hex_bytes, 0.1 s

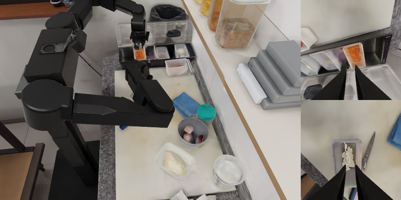R -37 799 764, 11 97 20, 86 1 -50, 20. L -57 742 1040, 2 98 17, -99 0 15, 19. Camera 922, 0 77 64, 100 0 0

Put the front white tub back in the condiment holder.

7FD801808800800800CDE800800800800800800CD9
